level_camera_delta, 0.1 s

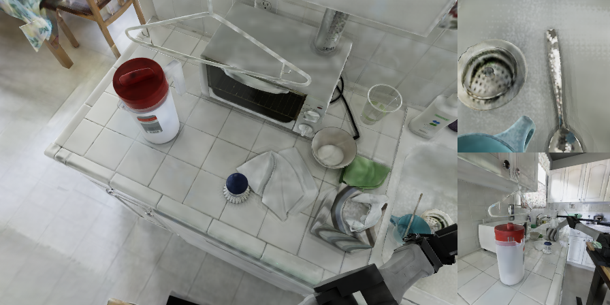R 546 906 99, 66 74 11, -4 18 -98, 3. Camera 800, -1 91 41, 100 1 0

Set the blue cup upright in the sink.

R510523505504496495497
